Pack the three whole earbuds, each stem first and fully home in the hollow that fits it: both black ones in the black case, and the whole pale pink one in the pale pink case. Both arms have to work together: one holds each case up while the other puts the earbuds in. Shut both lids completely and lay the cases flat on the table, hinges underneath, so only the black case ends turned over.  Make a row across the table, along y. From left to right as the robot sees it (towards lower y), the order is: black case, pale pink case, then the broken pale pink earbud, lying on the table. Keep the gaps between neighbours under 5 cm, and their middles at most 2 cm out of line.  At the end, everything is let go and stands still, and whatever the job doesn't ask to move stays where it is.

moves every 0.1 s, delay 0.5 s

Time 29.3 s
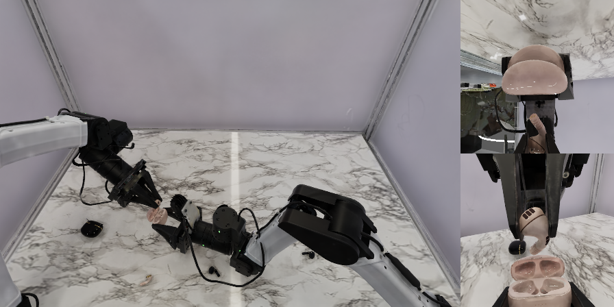C541 R458650353406496533533501594049 L462635352575559470538499593016

L501513499500501496500
L501512499500501497500
L501509499500501497500
L501507499
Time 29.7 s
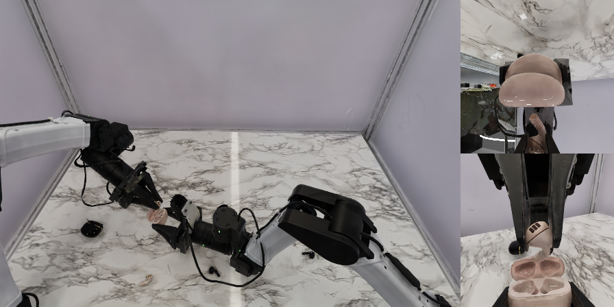C541 R458650353406496533533501594049 L462638353575558469538499592016

L501506498
L501506498
L501506498
L501506499
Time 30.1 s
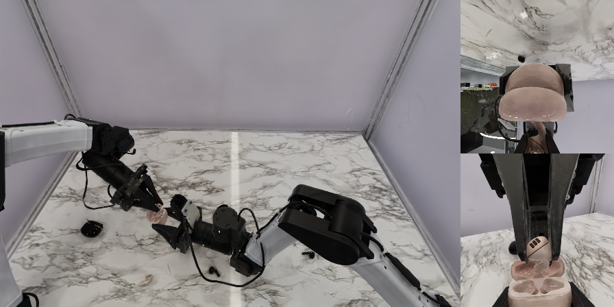C541 R458650353406496533533501594049 L462640353576557469539500592016

L501504500
L500502500
hold
hold
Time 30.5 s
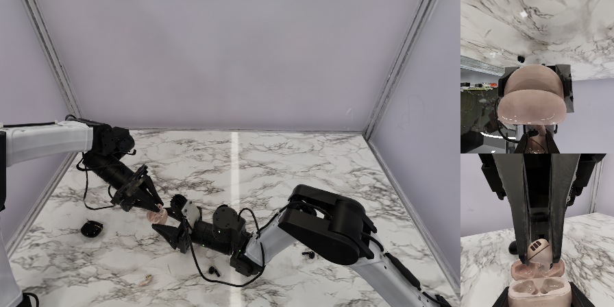C541 R458650353406496533533501594049 L462640353576557468539499592016

hold
hold
L499500500
L497500501
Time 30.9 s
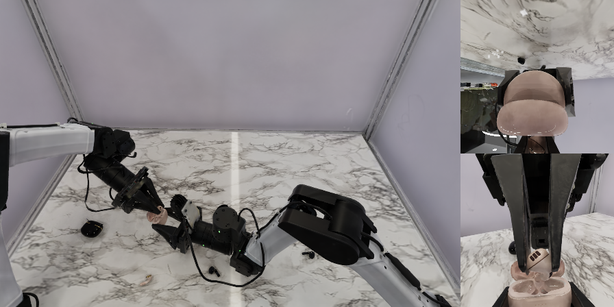C541 R458650353406496533533501594049 L462641353577556468539498592016

L495501502501500500500
L493501503
L491502503500500499500
L489502503
L489502502
L490500501
L493498500
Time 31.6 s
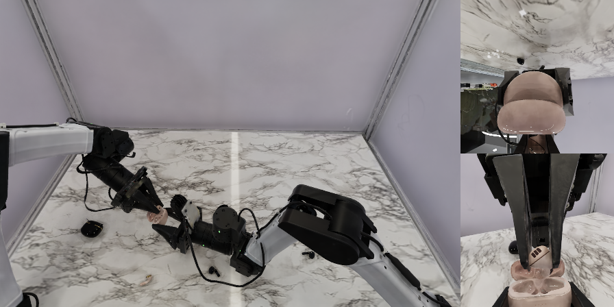C541 R458650353406496533533501594049 L461641353577556469539497592016

L491497501
L489497503
R501500502 L488497504
R501500503 L488497505500499503500
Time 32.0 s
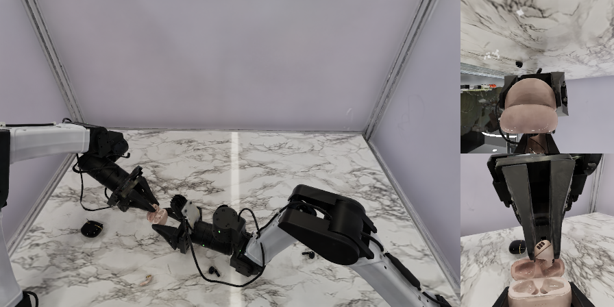C541 R458650353406496533533501595049 L458642355578554470538496592016

R501500503 L488497505501499504500
R501500503 L489498505501498504500
R501500503 L489498505500498505500
R501500503 L489498505500498505500
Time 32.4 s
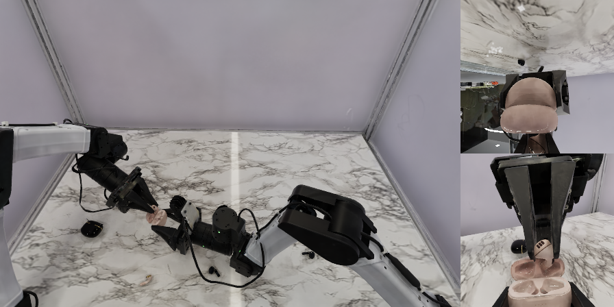C541 R457650352405496532532501595049 L458642354579552468540496592016

R501500503 L489498505500498505500
R501500502 L491499505501499505500
R501501502 L492500504501500504500
R501502502 L494501503501500503500
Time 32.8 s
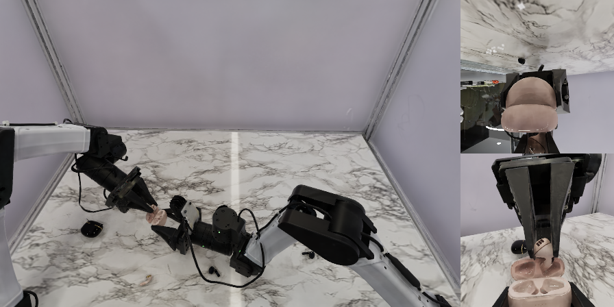C541 R457650352405496532532501595049 L457642354580551468540495592016

R501502502 L496501502
R501502502 L498502501
R501502502 L499502500
L501502499
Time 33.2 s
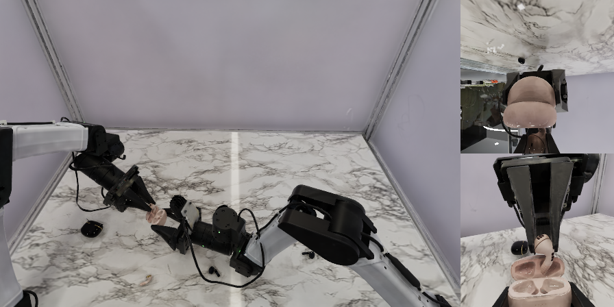C541 R457650352405496532532501595049 L456641355579553469539497592016

L503501498
L507498497
R499499497 L508497497
R498499496 L507497498
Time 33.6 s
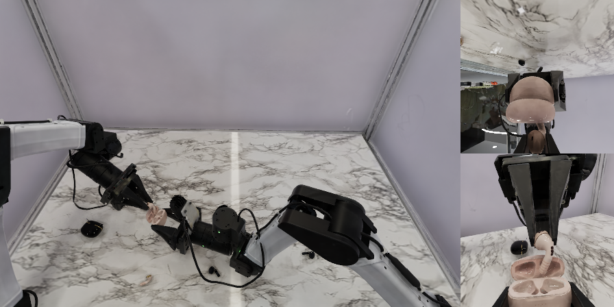C541 R457650353405496532532501595049 L454642356578555470538497593016

R498499497 L506497498
R498499497 L506497498
R498499497 L506497498
R498499497 L505498499
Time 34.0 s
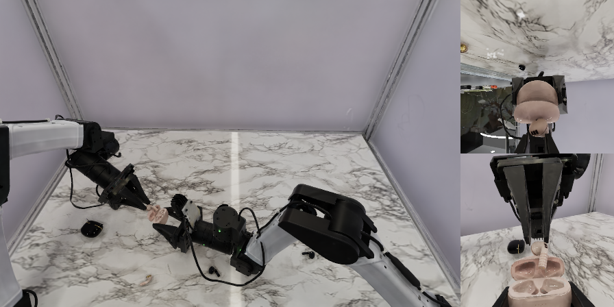C541 R458650354406497534534501594049 L452642356577556470537497593016

R498499497 L504498499
R499498498 L502499500
R499498499
R499498499
R499498499
R499498499
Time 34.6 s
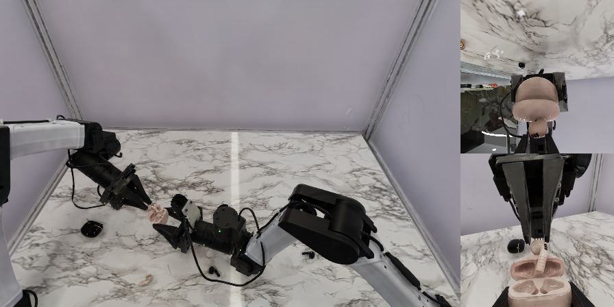C541 R458651354406497534534501594049 L454642356578555470538497592016

L499502501
L500503500
L500504500
L501505500
L501506499500500501514
L501507499
L500507498498499501496
L500508497498499501495
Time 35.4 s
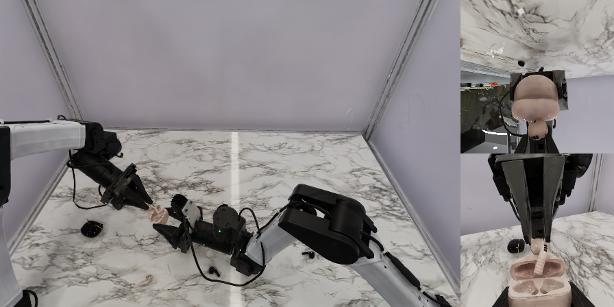C541 R458651354406497534534501594049 L454641356578554470538496592016

L499508497497499502495
L499508496497499502500
L499507496497499502500
L499507496496499502500
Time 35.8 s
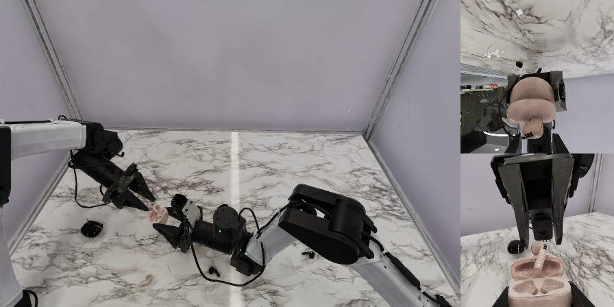C541 R458650354406496534534501594049 L455642357578555471539494592026

L499507496496499502500
L499506496496499502500
L498506496496499502495
L499505497497499501495
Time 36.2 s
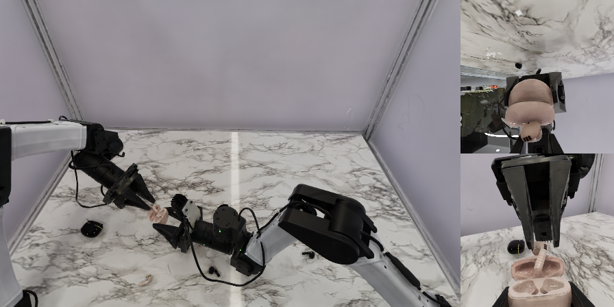C541 R458650354406496534534501594049 L455642357579555471539493592021

L499504499498499501495
L499502500500500501495
L499501501500500500495
L499501501501500500495
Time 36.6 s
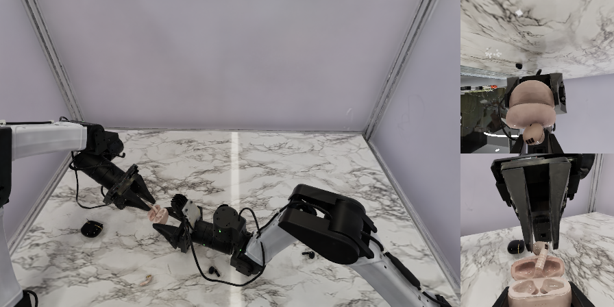C541 R458650354406496534534501594049 L455643356578555470539495592020

L499501501501500500509
hold
hold
hold
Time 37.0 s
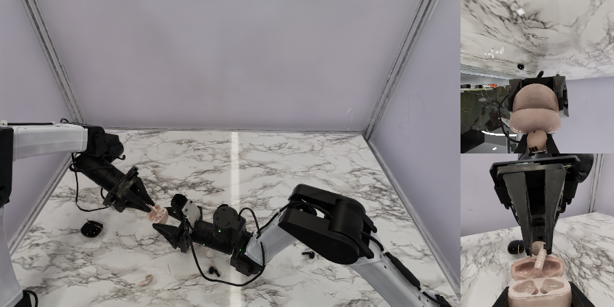C541 R458650354406496533533501594049 L455644356578555470538497592016

hold
hold
L499499500
L499497500
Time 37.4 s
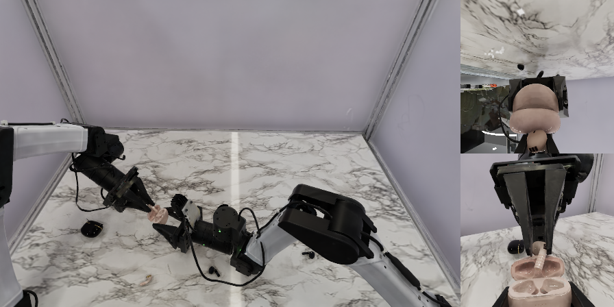C541 R458651354406497533533501594049 L455644356578555470538496592016

L499494500
L499490500
L499486500501500501500
L499482500501500502500
R500499501500501500490 L499479500504500506500
R500500501500502500490 L498476500506499510500
R500501501499505500490 L498476499510499516500
R500501501499508500490 L499477499513499521500
R499501502498511499490 L499480500514498523500
R499501502498513499490 L498485502515497524500
R499501504498515499490 L496487505516496525500
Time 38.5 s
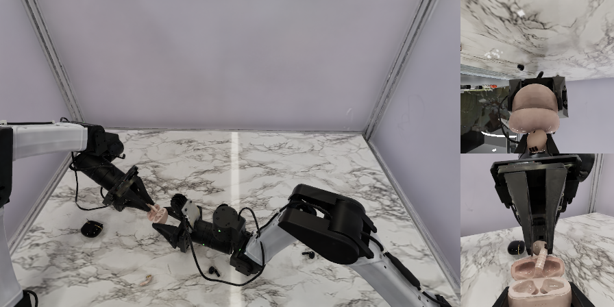C541 R458650354406496533533501594049 L455643356576557471538497592016

R500502507497517499490 L495488508518496526500
R500503508497517498490 L495486509520496527500
R501506508496518498490 L494485510521495528500
R502508508496517497490 L493484510521495528500
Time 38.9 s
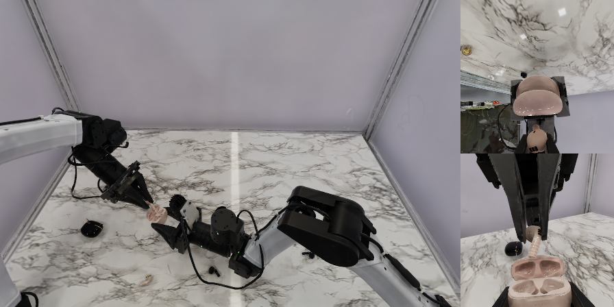C541 R457650353408496539539502592049 L455639354564573476540495591016

R502510508495518497490 L492483511522494528500
R502512508495516496490 L491483510521494526500
R503514508495515496490 L490484509520494525500
R504516507496512495490 L489484508517494520500
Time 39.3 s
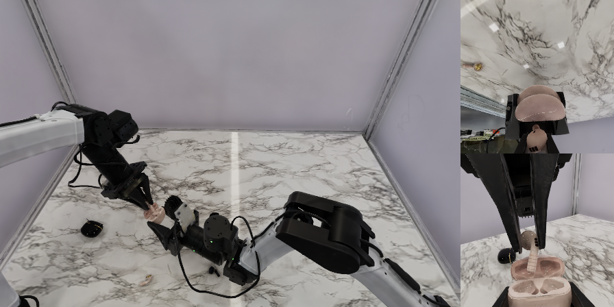C541 R456648354414494551551503586049 L455639353543589486543494590016

R504517506496510495490 L489485509514495517500
R504517504496507495490 L489487508511495511500
R503516503497505496490 L491488507509496508500
R502514501497504496490 L493490505506497505500
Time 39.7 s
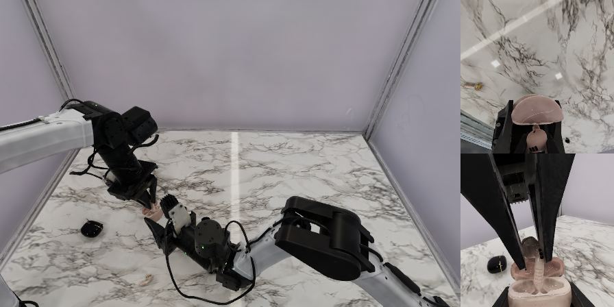C541 R455646355421494562561504579049 L456638354520598501545489589016

R502514501497503497490 L495490504505498504500
R501512500498502497490 L496490503504499503500
R501508499 L497490503504499502500
R500505500 L497490502504499502500
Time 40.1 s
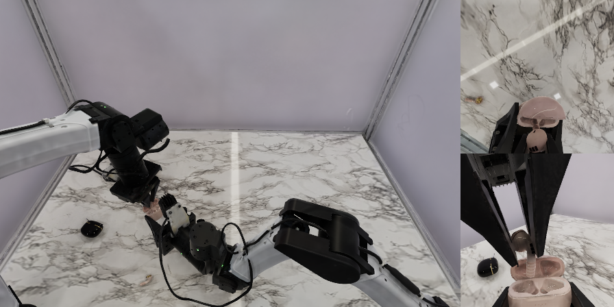C541 R456646356426496567567504574049 L454637355508599510544487589016

L498490502504499501500
L499491502503499501500
L499492501
R500498500 L499494501
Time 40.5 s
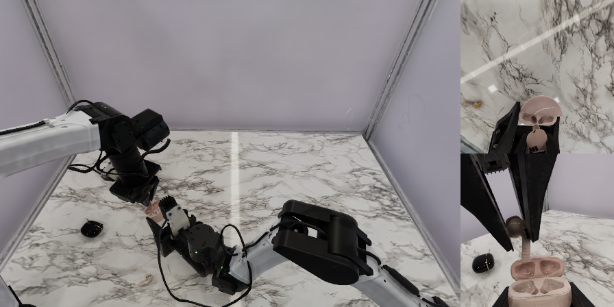C541 R456650356427499569569504573049 L453637356506599512543487589016

R500498499 L499497500
R500498500
hold
R500498499
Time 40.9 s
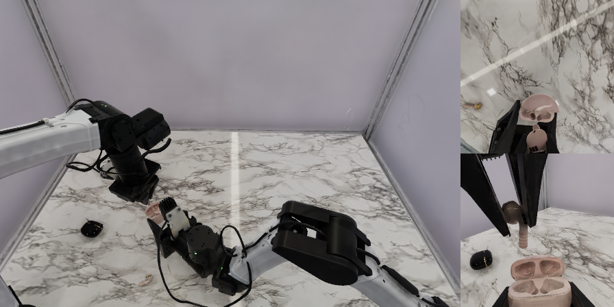C541 R456650356428500569569504572049 L453636356504599514543486589016

R500498499
hold
L501503499499501498500
L502505499499501497500
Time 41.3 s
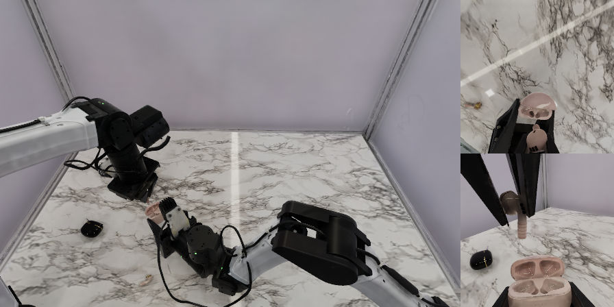C541 R456650356428500569569504572049 L453635356504599515543485589016

L503508499499502496500
L504512497498502495500
L505516497497502494500
L506518498497503494500
L506517500498503494500
L506514500499503495500
L505512501499503496500
L504512501500502496500
L503510501500502497500
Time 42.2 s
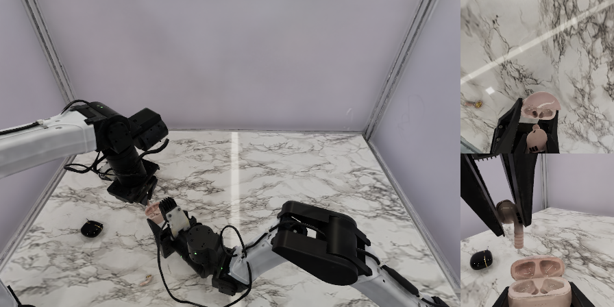C541 R456650356428499569569504572049 L453637355507599513543485589016

L502511500499502498500
L503509501499502498500
L503509501499502497500
L502509500499502498500
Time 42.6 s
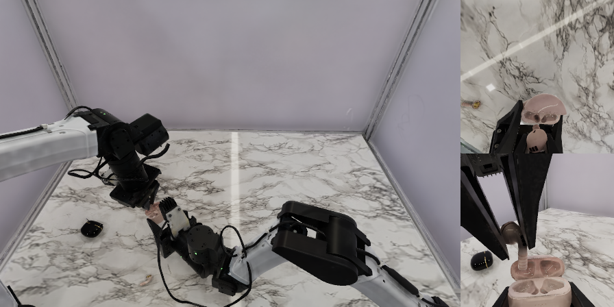C541 R456650356428499569569504572049 L454640355509599513543485589016

L502509500
L501507500
L501507500
L501507500
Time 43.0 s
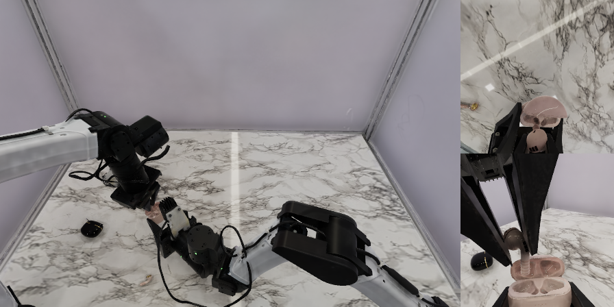C541 R456650356428499569569504572049 L455641355510599513543484589016

L501506499
L501504500
L500502501
hold
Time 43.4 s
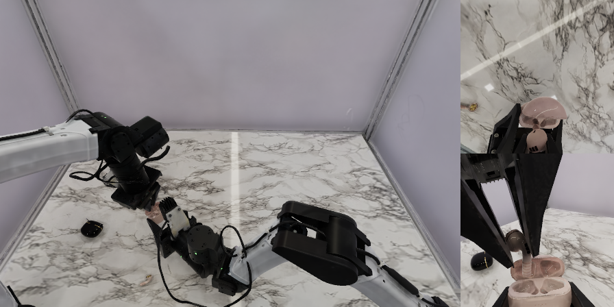C541 R456650356428499569569504572049 L455641355510599513543484589016

hold
hold
hold
hold
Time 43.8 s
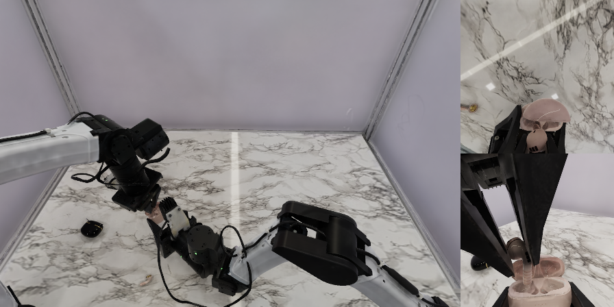C541 R456650356428499569569504572049 L455642355511599512545484588016

hold
L500503500
L500504499
L501507500
L502509500
L503509501
L503509501
L504506501
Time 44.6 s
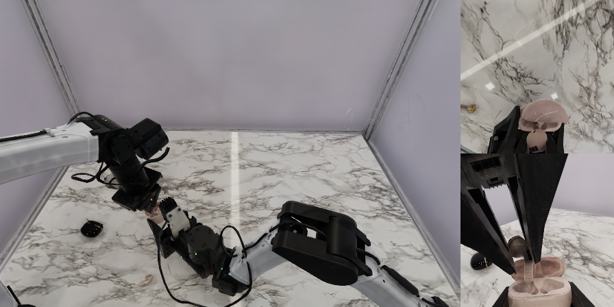C541 R456650356428499569569504572049 L455643355511599512545484588016

R499498501 L505504501
R499498501 L507503500
R499497501 L508502500
R499497501 L507502500
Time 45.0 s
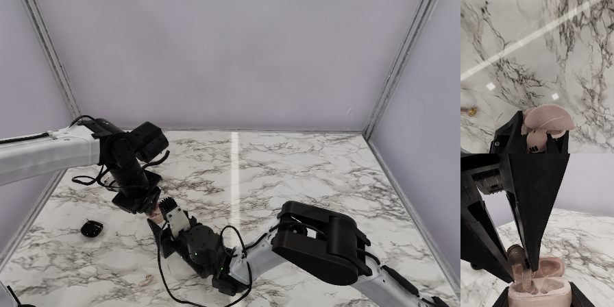C541 R456651356428500569569504572049 L455645354511599512545484588016

R499498501 L508502500
R499497501 L507502500
R499497501 L506503500
R499497501 L505504500
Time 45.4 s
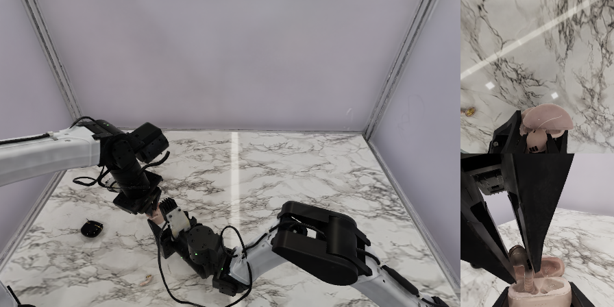C541 R456651356428500569569504572049 L455645354512599512545484588016

R499497501 L504506500
R499498501 L504507500
R499498501 L503508499
R499497501 L503506500
R499496500 L503506500
R500497500 L503504500
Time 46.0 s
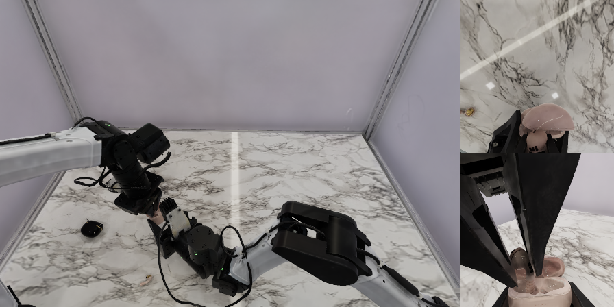C541 R456651356428500569569504572049 L456646355512599512545484588016

R500497500 L503504500
R500497500 L503504500
R500497500 L503504500
R500497500 L502504500
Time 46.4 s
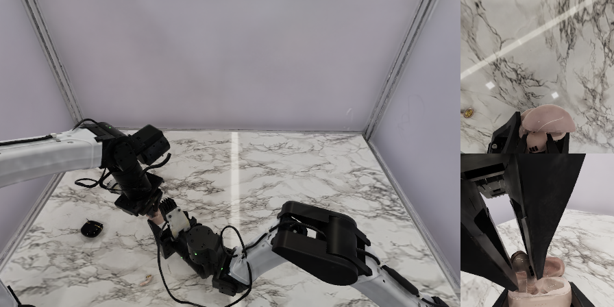C541 R456651356428500569569503572049 L456646354512599512545484588016

R500497500 L501504500
R500497500 L501503500
R500496500 L501502500
R500495500
R500495500
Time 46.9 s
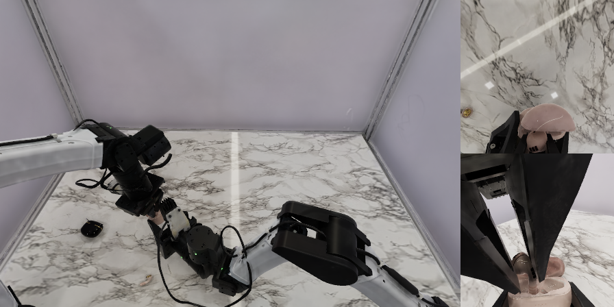C541 R456651356428501569569503572049 L456647354512599512544484588016

R500495500
R500495500 L500499500
R500495500 L500498500
R500495500 L500495501
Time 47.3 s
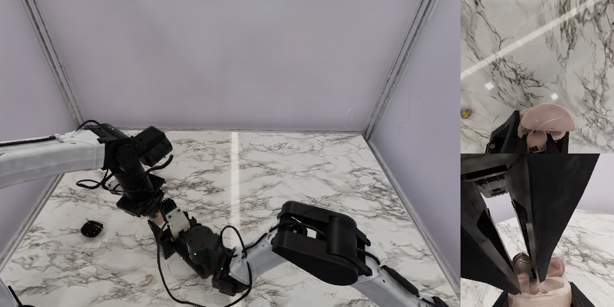C541 R456652356428501569569503572049 L456647354511599512544484588016

R500495500 L501493501
R500495500 L502492501
R499495500 L503492501
R499496500 L503494500
R499497499 L503497500
R499498499 L502499500
R499498499 L502501499
R499498499 L502502499
R499498500 L502503499
R499498500 L502503499
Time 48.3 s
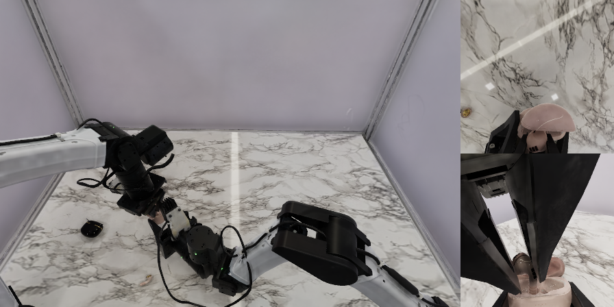C541 R457651356428501570570503572049 L457647355511599512544484588016

R499498499 L502503499
R499498499 L502503499
R499497500 L502503499
R499497500 L502502499
R499496499 L502501499
R499496499 L502501499
R499496499
R499496499
R499496499
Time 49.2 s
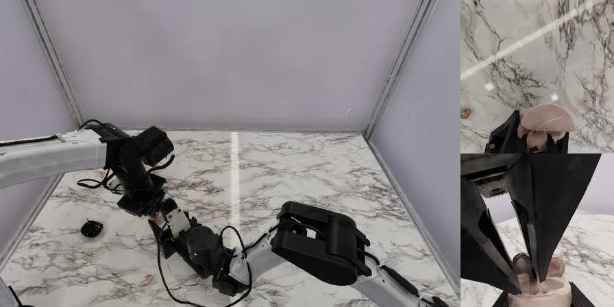C541 R457652356428501570570503572049 L457647355511599512544484588016

R499496499
R499496500
R499496499
R499496499 L500499500
R499496499 L500498500
R499496499 L500495500
R499496499 L500493500
R499496499 L500491500
R499496499 L501489500
R499497500 L501489500
R499497500 L501489500
L502491500
L501492500
L502492500
L502492500
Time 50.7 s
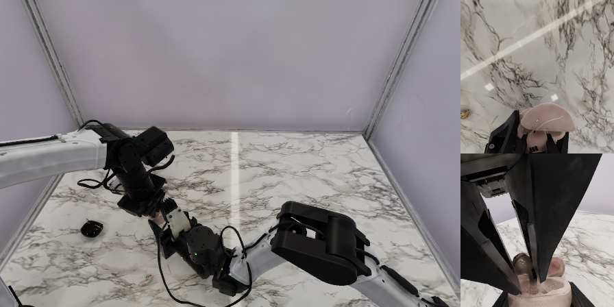C541 R457651356428500570569504572049 L457647355510599512544484588016

L502492500
L501494501
R502508500498500496490 L500496502
R502509500498500496490 L500498502
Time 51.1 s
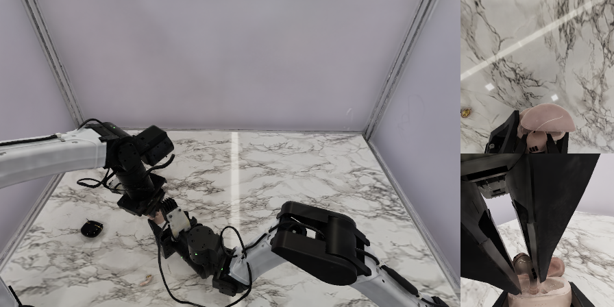C541 R456651356428499569569504572049 L457646355510599512544484588016

R502510500498500496490 L500498502
R502510500498500496490 L500498502
R502510500498500496490 L500498502
R502510500498500496490 L500498502
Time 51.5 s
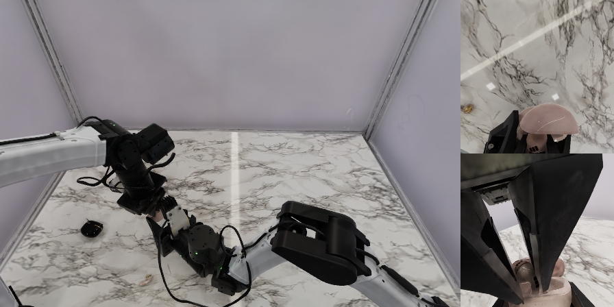C541 R456648356428496569569505572049 L457645354510599512545485588016

R502509500498500496490 L500498502
R502509500498500497490 L500498502
R502509500499500497490 L500498502
R502509500 L500499502
R502509500 L501499502
R502509500 L501499502
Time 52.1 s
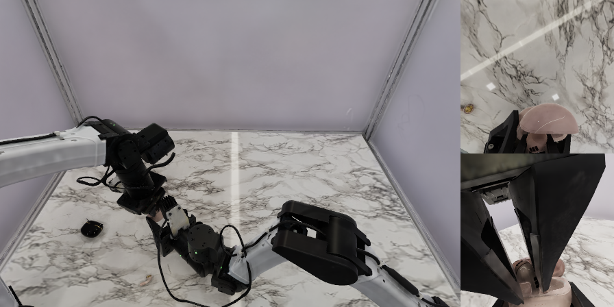C541 R456648356428497569569505572049 L457645354510599512545485588016

R502509501 L501499503501500499514
R502508501 L502500504501500499506
R502508501 L502500503
R503508503499503498490 L500501499499500501495
R503506503499503499490
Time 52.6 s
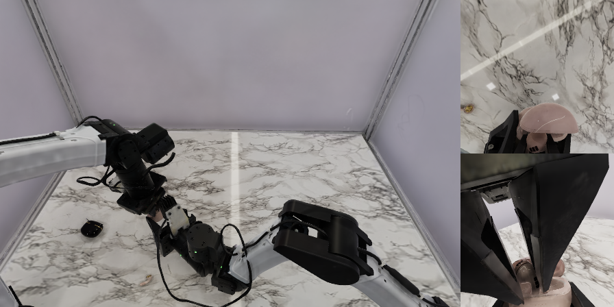C541 R456648356427498569569504573049 L457645354510599511545485588016

R503506503499503499490 L498500499
R502506502 L498499500
R501506502 L498497500
R501505501 L497495499
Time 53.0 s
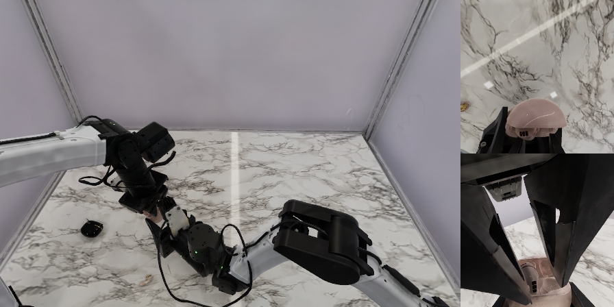C541 R456649355426499567567504574049 L459645355513598512544483588023

R501505501 L495493497
R501505501 L493487496498500503500
R500505501 L491481495497500504500
R500505501 L489481494496500504500
